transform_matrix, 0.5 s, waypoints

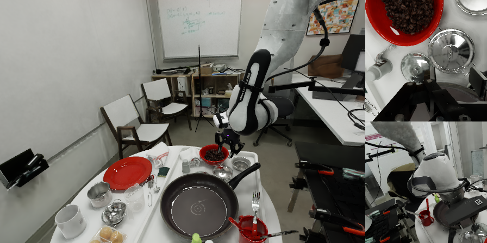R 470 -239 156, 21 -8 -97, -92 33 -22, 50. Camera 415 448 669, 30 -84 -44, -95 -30 -8
matrix: -0.344 -0.916 0.208 0.470 -0.939 0.335 -0.079 -0.239 0.002 -0.223 -0.975 0.156; gripper: 0.050

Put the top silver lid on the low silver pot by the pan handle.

matrix: -0.338 -0.916 0.215 0.471 -0.941 0.328 -0.083 -0.240 0.005 -0.231 -0.973 0.155
